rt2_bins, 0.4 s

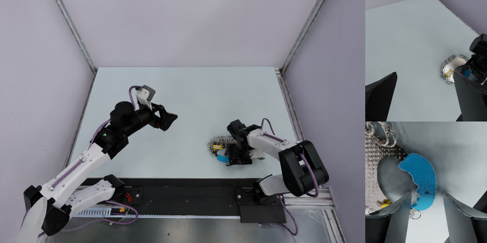R 172 -190 13, -1 0 -100, -100 -3 1, 47. L 259 87 287, 71 -68 -18, -63 -73 25, 85. Camera -192 11 952, 52 2 -85, 1 -100 -1

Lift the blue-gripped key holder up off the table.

0 128 128 129 128 129 128 125 128 128 128 128 128 128 0
